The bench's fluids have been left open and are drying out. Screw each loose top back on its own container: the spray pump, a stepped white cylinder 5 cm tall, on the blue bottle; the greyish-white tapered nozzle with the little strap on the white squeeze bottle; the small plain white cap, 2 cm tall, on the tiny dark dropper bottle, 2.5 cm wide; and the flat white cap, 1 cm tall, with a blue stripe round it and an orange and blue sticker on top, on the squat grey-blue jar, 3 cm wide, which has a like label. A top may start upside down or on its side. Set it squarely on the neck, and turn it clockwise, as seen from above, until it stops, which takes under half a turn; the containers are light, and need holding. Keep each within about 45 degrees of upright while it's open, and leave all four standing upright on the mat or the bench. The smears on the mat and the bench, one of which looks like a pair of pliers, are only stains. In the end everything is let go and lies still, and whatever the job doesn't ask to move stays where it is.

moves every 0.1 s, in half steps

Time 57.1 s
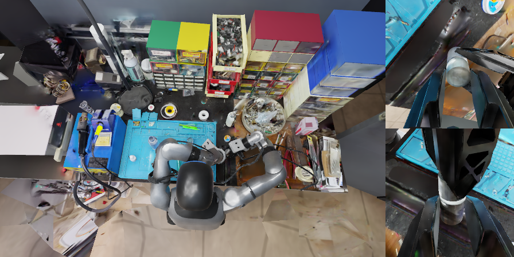C569 R539736307429563468457498590022e576688282 L538732307541587527561452563024e481673296

R504504496 L498512500511532507500
R502504496 L496508502504514504500
L494504501502506504500
R502502498 L494504501500500502517e504486486
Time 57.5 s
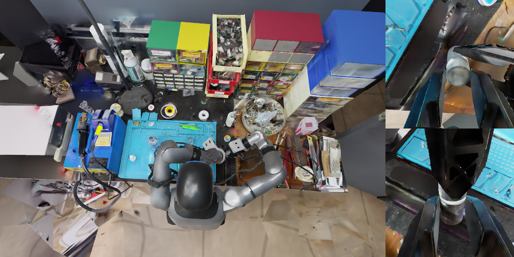C569 R539737306430563467457499590022e576688282 L538732307542587526568451554026e481668292

R504502500 L496504504500500502517e504488486
R504502500 L494506503496496502511
L494508501494496501500
L494506503496496500500
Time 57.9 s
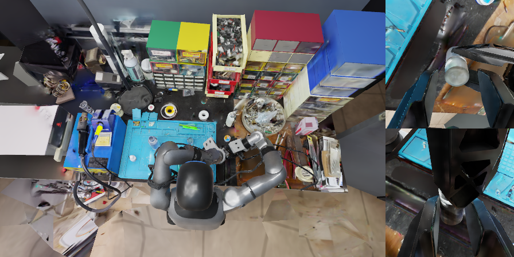C569 R539737306430563467457500590022e576688282 L538732307542587526569450553039e482667291

L496504504
L496502502
L498502500
hold
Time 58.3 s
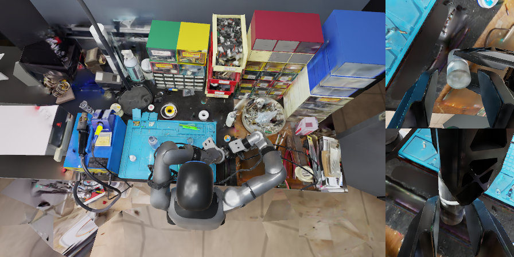C569 R539737306430563467457500590023e576688282 L537732307542587526568451554039e482667291

hold
hold
L492490497500500502511
L485480494500502502511
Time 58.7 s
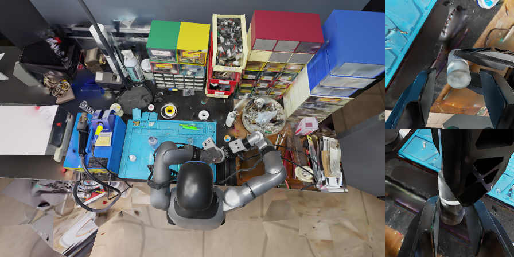C569 R539737306430563467457500590023e576688282 L537731307542587526568451555047e480666290

L460472494502512502506
L443472490504520502500e450460460
R500500500500504504490 L438484493506520505500e459458451
R500500502499508506490 L445500492501516506500
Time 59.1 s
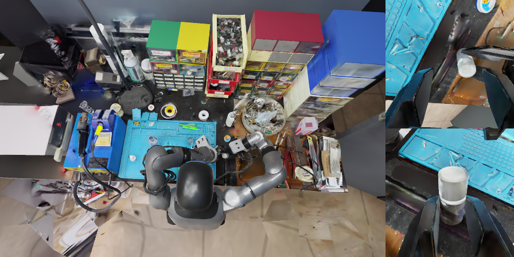C569 R539737306429563467458500591023e577688281 L528726306544587524572450548050e473660284

R495500506500520522490 L462510498498508504500
R491496507498532536490 L474506501
R487496511495544548490 L488504503
R482490516494550552490 L494502503
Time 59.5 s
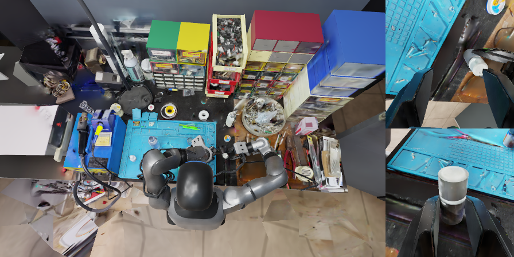C569 R538738306413546481478498597023e579692279 L524727306544587522574451547050e472658281

R482494518492550549490 L498502504
R484496518491548545490
R486508515492538535490
R487518513493528527490
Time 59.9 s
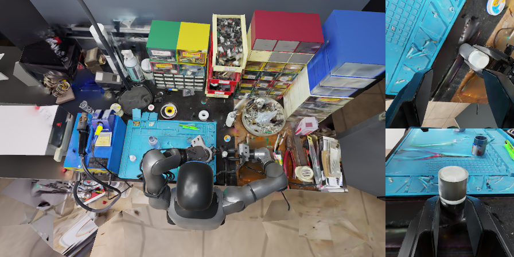C569 R537739308403526503504501600023e580697276 L524727306544587522574451547050e472658281

R489520507496514516490
R493518505499506506490
R496510504502502502529
R496506502500500502529
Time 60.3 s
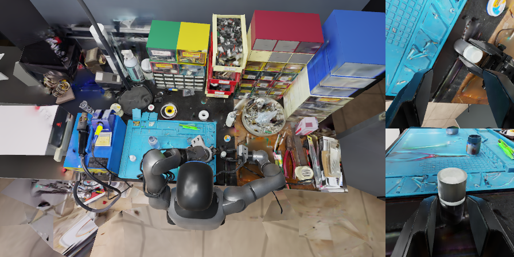C569 R536743309402520509510503599037e580701277 L524727306543587522574451546050e472658281

R496502500500500502521
R496502498498498502505
R496502498
R496502498
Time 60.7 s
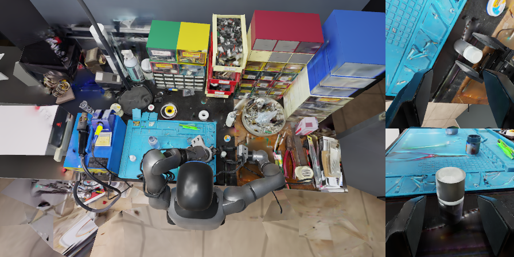C569 R536743309402520509510503599050e580701277 L524727306543587522574451546050e472658281

hold
hold
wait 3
R502498498500500500510 L494498501493494493508
R506498499500500500510 L486498502486488484508
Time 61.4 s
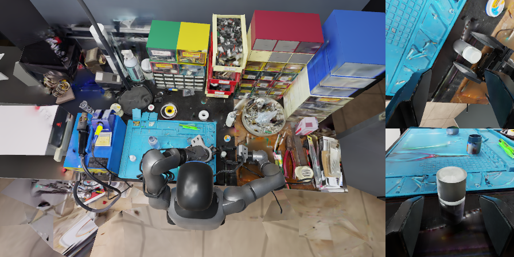C569 R535743309402519509509504599056e580702278 L524726306545587522572450548055e471658281

R516494498500500500506 L476500501471468471505
R526492499 L470504501458448463500
R540490501502502496500 L468504500448432460500
R548490501503502494500 L468506502446424462500e428534518
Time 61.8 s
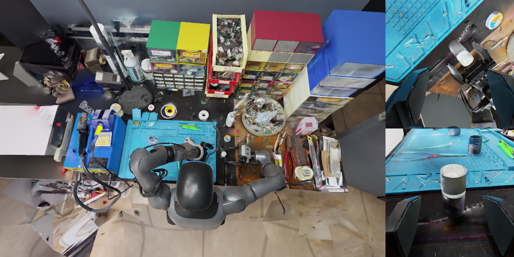C569 R539742308402519507508504600059e580701277 L519726308557579520541451577057e460661284

R542492507512498483500 L468506502444422463500e428540516
R531496512521492470500e506484487 L470506501442422463500
R521498512528486463500e505478491 L474504497442426463500
R516498516531484461500 L476506497440426463500
